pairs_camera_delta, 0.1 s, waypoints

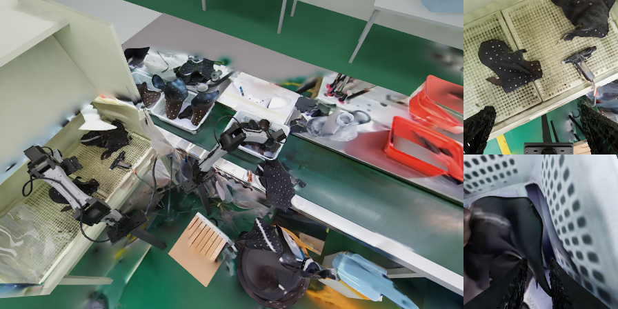R 279 -57 1488, 28 11 95, 71 64 -28, 26. L -773 78 1047, -29 13 95, 79 -53 31, 94. Camera 1315, 0 -51 -86

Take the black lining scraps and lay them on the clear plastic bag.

R: position x=-8 y=+0 z=+7 rotation rx=+3.6 ry=-3.3 rz=+6.0 grip=-2 | L: position x=+0 y=+0 z=+0
